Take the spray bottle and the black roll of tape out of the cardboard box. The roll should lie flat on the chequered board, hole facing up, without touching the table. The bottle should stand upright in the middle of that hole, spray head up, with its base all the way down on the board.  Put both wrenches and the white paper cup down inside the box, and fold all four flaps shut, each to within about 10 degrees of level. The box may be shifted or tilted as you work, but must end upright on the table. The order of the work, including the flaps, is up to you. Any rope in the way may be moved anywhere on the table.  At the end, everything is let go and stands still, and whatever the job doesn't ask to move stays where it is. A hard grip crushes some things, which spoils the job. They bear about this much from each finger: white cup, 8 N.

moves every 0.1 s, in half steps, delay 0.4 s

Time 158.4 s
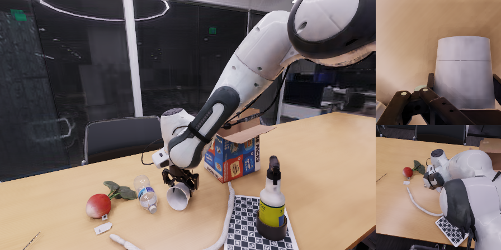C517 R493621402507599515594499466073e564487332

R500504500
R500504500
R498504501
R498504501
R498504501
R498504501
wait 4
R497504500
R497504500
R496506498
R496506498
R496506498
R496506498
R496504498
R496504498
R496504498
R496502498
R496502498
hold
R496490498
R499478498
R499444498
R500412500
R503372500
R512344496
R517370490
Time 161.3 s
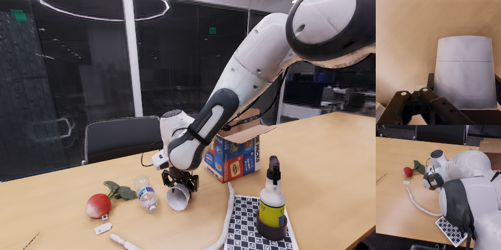C517 R493622402507599515594499466073e563487332

R522408486495502496500
R526450481493500498500
R527476480492500499500
R526482478492500499500
R524480482492500499500
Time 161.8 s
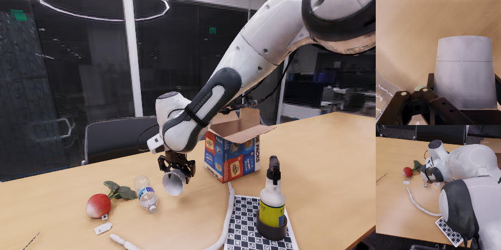C517 R489605404506598519594501465073e566481329

R519476486494498499500
R514476489
R508482491
R505492494
hold
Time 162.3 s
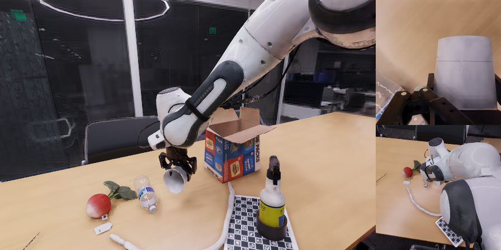C517 R491603403507598517594500465073e567479328

R498506501
R498506504
R496504505
R495504506
R495504506
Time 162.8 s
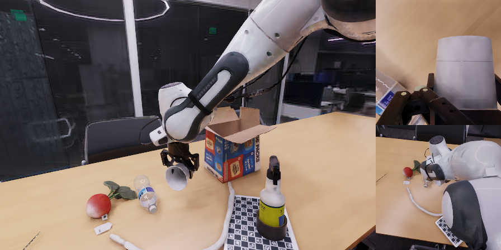C517 R493600401507599516594499466073e569476326

R495504506
R495504506
R495504506
R494504505
R494504505
R494504505
R495502504
R495500504
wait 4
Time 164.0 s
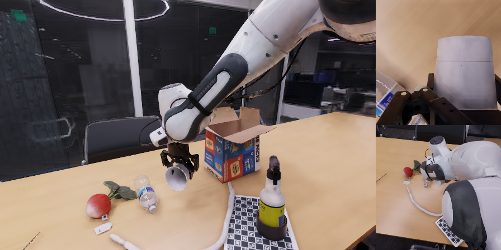C517 R493600401507599515594499466073e569477326

hold
R501460504498504501500
R500418510498508501500
R499376516497514502500
R505346516494516502500
R508332514494518502500
R511334514492520503500
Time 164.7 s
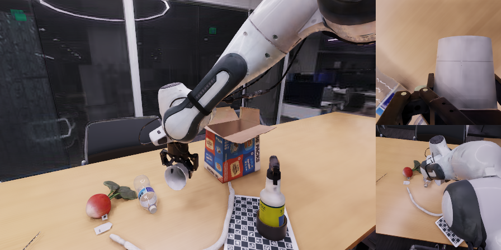C517 R492599403506599516594500465073e569476326

R511340514492520503500
R509348516492520503500
R514360519494520505500
R521368524492522506500
R534386532491524504500
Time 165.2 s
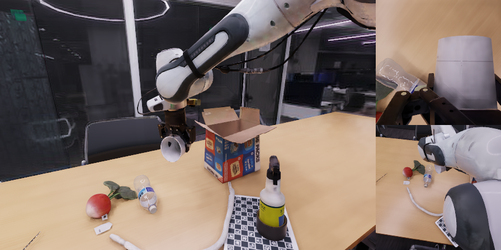C517 R490572408505599514589502455073e572471322

R544400539491524504500
R556420545491526504500
R563438550494526505500
R552460539492522503500
R554476539492520503500
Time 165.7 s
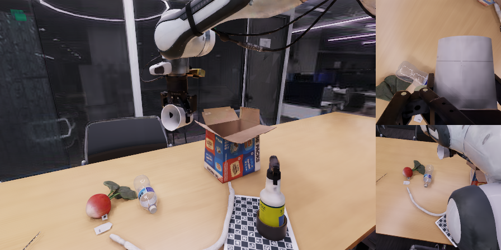C517 R493547414502599511584504446073e575469321

R560486543492520503500
R558492544492520503500
R567498550494520505500
R571502552494520505500
R577504552494518505500
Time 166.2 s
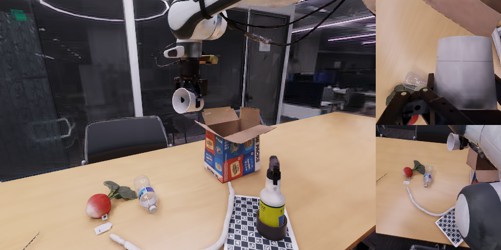C517 R503536423500600509577505436073e578469324

R556504538494514502500
R556504538494512502500
R559504538494514505500
R569504546494516505500
R558502537494512505500
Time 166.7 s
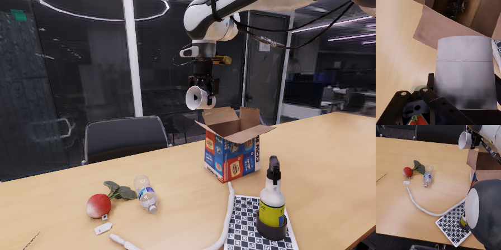C517 R516536433498600507569506428073e581471327

R560504540492512503500
R562506543492512503500
R570506550494514505500
R554504539495512504500
R557512540495512504500
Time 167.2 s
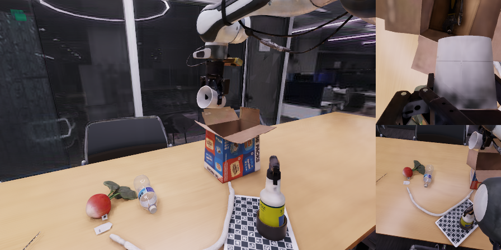C517 R527537441497600505563506423073e584473331

R557520540494514505500
R552522536494512505500
R552540536494512505500
R551556534494510502500
R536546525497508502500
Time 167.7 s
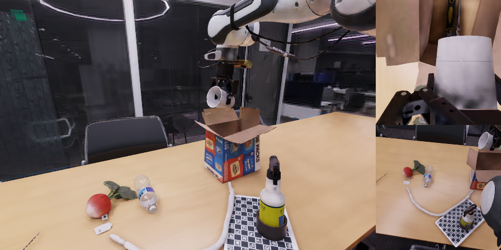C517 R538539449495600504557506418073e587476335

R521558522497506502500
R512568516
R508566511
R508578507
R507586502
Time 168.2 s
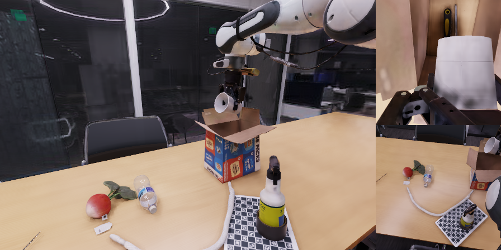C517 R547548455494600502552504415073e589480340

R506584498
R506588495
R508590494
R511580494
R511582494
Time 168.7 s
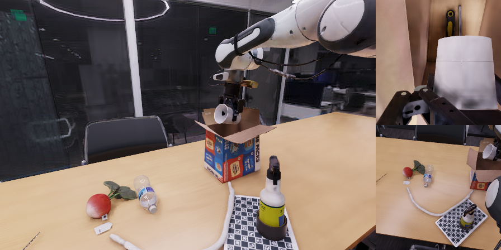C517 R547562457494600501552504415073e589484343

R509584496
R509572496
R509576496
R510580497
R510564497
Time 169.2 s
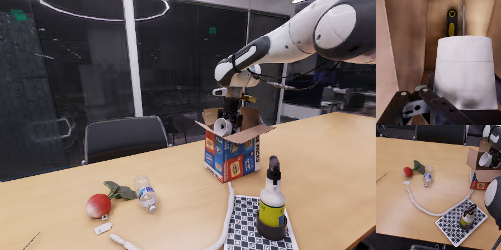C517 R546578457494600501552504414073e589487345

R510564497
R510560497
R510556497
R510544497
R510536497
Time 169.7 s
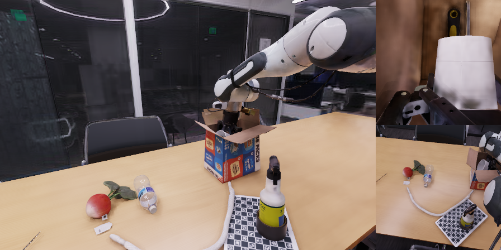C517 R546593456493600501551504414073e588491347

R510530497
R510526497
R510522497
R509522496
R509516496
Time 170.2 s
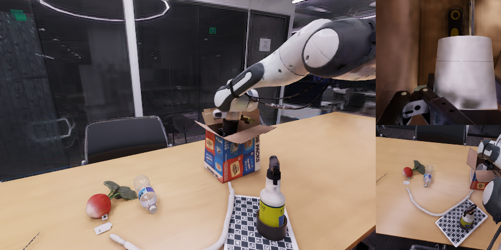C517 R546602456493600501551504414073e588495349

R510516497
R510516497
R510514497
R510512497
R510508497503502500516
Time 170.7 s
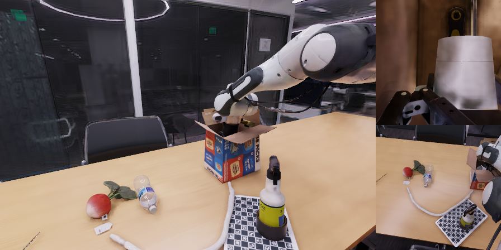C517 R546606456493600501551504414073e587496350

R510504497503502500516
R510502497502502499513
R511500494
R509500496
R508500494
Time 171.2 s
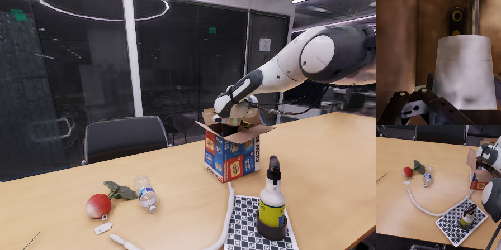C517 R546608456493600501551505414075e587497351

R507498492
R505496494
R502494493
R501492494
R500494497
